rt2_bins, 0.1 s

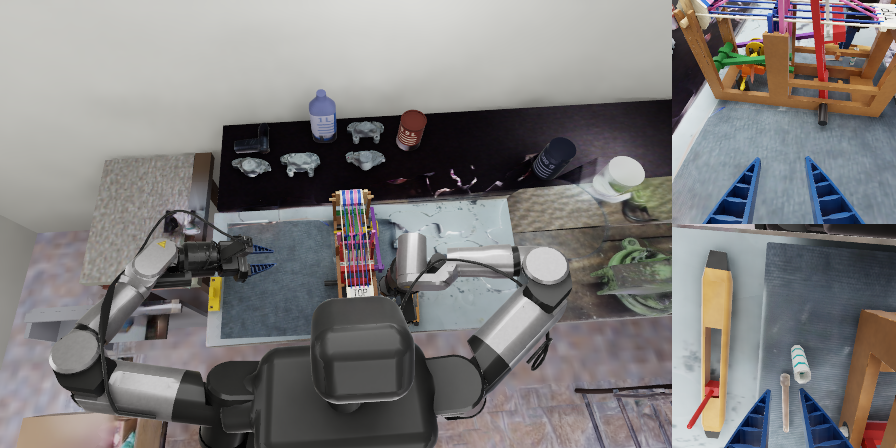R 262 -171 34, -1 -1 -100, -9 100 0, 22. L 345 179 151, 15 -85 -50, -98 -18 1, 34. Camera 21 -1 1133, 39 -1 -92, -6 -100 -2

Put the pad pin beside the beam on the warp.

0 128 128 124 128 128 128 201 128 128 128 128 128 128 171
